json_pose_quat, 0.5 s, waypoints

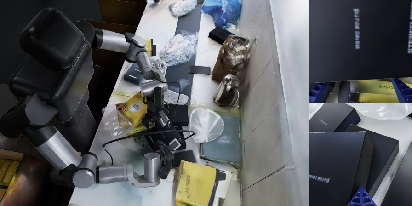R 473 -42 93, 18 73 -66, 77 -52 -36, 0. L 383 63 95, 10 -24 -97, -75 -66 9, 89. Camera 491 -474 1159, -11 54 -84, 98 21 0
{"right": {"position": [0.473, -0.042, 0.093], "rotation": [0.325, -0.836, -0.365, -0.250], "gripper": 0.000}, "left": {"position": [0.383, 0.063, 0.095], "rotation": [0.089, 0.906, -0.402, 0.094], "gripper": 0.089}}

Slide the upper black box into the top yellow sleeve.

{"right": {"position": [0.471, -0.050, 0.159], "rotation": [0.356, -0.834, -0.338, -0.252], "gripper": 0.016}, "left": {"position": [0.352, 0.074, 0.158], "rotation": [0.101, 0.915, -0.379, 0.092], "gripper": 0.074}}
